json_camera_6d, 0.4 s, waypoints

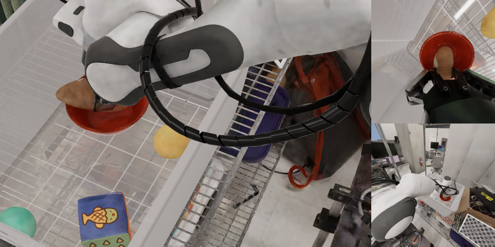R -168 -52 1029, -24 49 84, 27 86 -43, 46. Camera 852, 0 -61 -79
{"arm": {"position": [-0.168, -0.052, 1.029], "rotation": [0.934, -0.123, 0.334, 0.267, 0.862, -0.430], "gripper": 0.046}}

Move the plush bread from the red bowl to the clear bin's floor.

{"arm": {"position": [-0.166, -0.072, 0.970], "rotation": [0.939, -0.132, 0.316, 0.270, 0.853, -0.447], "gripper": 0.006}}
